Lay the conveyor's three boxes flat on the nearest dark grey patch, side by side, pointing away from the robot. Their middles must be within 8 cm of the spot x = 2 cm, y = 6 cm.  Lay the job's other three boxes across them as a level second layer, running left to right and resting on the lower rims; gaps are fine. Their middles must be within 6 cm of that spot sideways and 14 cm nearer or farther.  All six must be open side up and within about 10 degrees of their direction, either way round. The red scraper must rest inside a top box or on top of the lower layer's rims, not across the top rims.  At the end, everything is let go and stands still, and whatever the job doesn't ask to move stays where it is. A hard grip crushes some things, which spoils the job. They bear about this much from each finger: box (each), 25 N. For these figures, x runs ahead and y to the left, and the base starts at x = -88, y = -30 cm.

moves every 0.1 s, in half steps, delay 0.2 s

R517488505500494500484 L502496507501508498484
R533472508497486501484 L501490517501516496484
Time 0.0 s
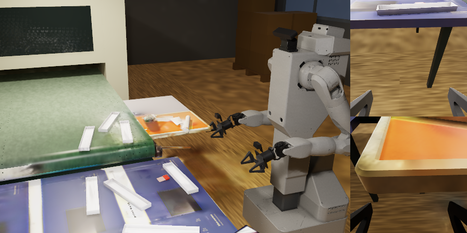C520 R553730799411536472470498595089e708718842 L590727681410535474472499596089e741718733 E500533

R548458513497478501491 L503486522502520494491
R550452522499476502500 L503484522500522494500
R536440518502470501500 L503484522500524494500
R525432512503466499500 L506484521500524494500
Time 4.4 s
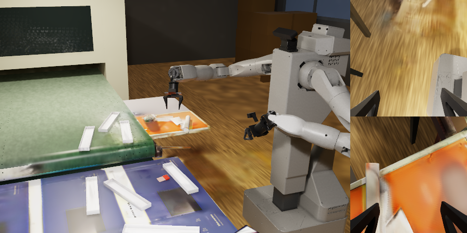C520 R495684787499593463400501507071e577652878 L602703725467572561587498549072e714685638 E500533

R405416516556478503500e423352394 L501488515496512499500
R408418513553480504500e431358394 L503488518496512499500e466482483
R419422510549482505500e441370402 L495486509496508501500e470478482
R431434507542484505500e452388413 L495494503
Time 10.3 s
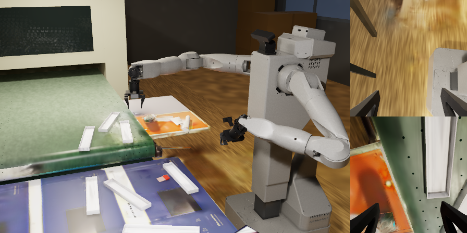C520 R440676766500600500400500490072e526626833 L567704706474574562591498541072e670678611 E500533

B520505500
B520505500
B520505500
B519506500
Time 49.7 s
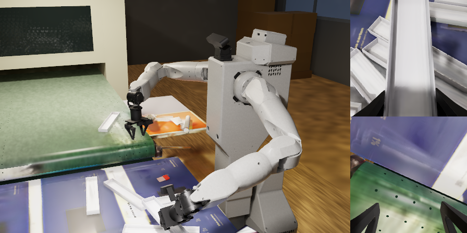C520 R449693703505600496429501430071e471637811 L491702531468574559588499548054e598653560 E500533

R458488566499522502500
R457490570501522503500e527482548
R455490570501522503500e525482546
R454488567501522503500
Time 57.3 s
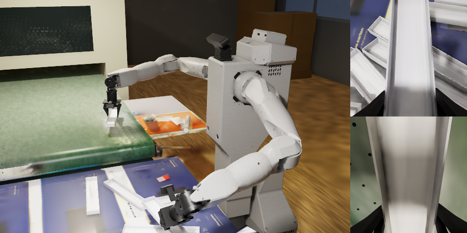C520 R409692771500600501400501494054e492632841 L491702531468574559588499548054e598653560 E500533

R542502434500474500500
R540502433500476500500
R540502433500476500500
R540500433500474500500
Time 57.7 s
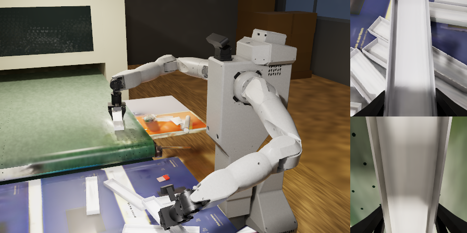C520 R418693758500600501403500478054e490632839 L491702531468574559588499548054e598653560 E500533

R542500434498474499500
R542500434498474499500
R543502432500474500500
R542502434500474500500
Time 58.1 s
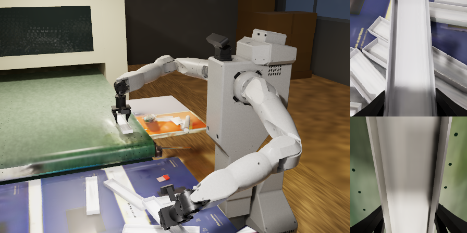C520 R425693746500600501407500462054e486632835 L491702531468574559588499548054e598653560 E500533

R543502432500474500500
R543500432500476500500
R542500434500476500500
R543500432501474498500
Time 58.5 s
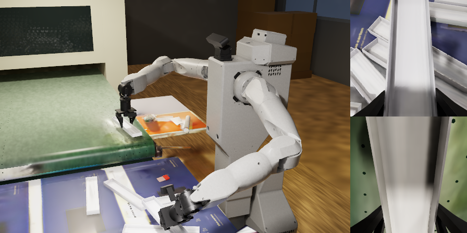C520 R433693734500600501415500448054e482633830 L491702531468574559588499548054e598653560 E500533

R543500432500474500500
R542500434500474500500e473512458
R545500432500474500500
R545504432501474498500
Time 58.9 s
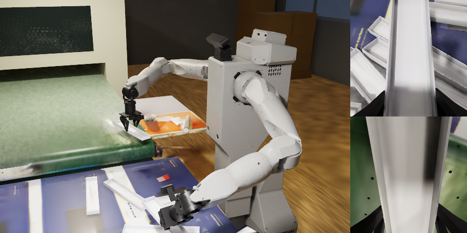C520 R441693722500600501424500434054e477634823 L491702531468574559588499548054e598653560 E500533

R546504433501474498500
R545502432500474500500
R545502432500474500500
R544504434500474500500
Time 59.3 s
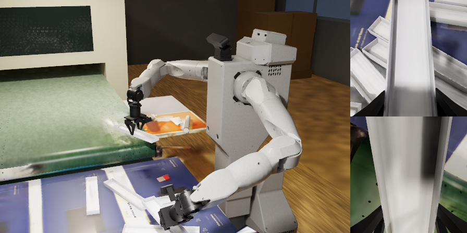C520 R449693709499600501436500423054e472635815 L491702531468574559588499548054e598653560 E500533

R546504433500474500500
R546506433500474500500
R545506432501474498500
R545508432501476498500
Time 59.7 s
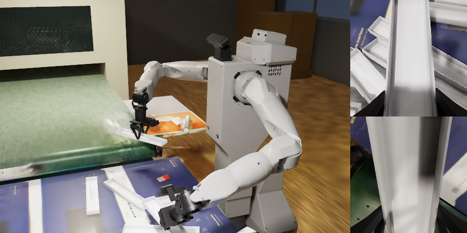C520 R457694697499600501449500414054e468636805 L491702531468574559588499548054e598653560 E500533

R546510433500476500500
R545514437500474500500
R543516436501474498500
R542518434500476500500
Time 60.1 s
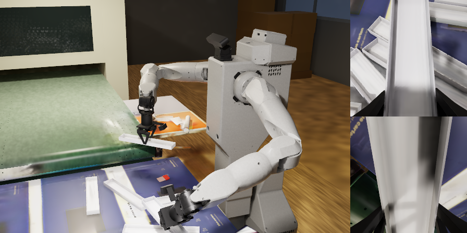C520 R466696685499600501465501406054e464637793 L491702531468574559588499548054e598653560 E500533

R542518434500476500500
R546520435500476500500
R543522436500476500500
R541522436498476499500
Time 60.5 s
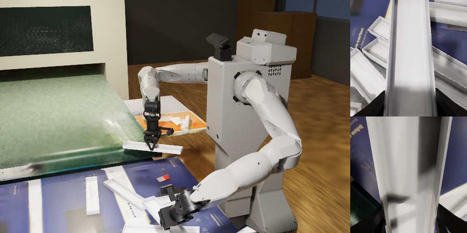C520 R474699673499600501480501402054e462639780 L491702531468574559588499548054e598653560 E500533

R543526436499476497500
R543528438501478498500
R543528438500478500500
R543528436500476500500
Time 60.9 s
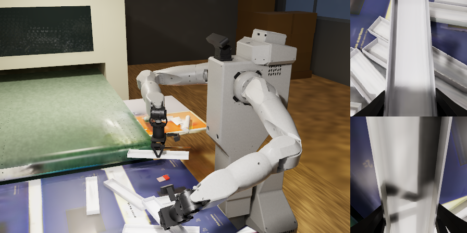C520 R481704661499600501495501400054e461642768 L491702531468574559588499548054e598653560 E500533

R543530436500476500500e512534430
R541530437500478500500e515538433
R548536442501478496500
R546532441501478498500
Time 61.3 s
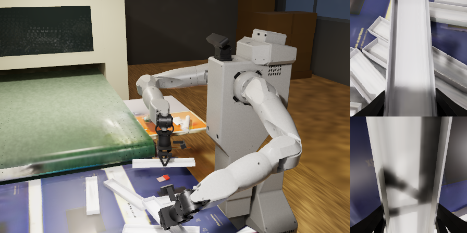C520 R489710650498600500510500401054e462646755 L491702531468574559588499548054e598653560 E500533

R543528438500478500500
R540536441500478500500
R538544445500480500500e528546444
R535546455501484498500e530554453
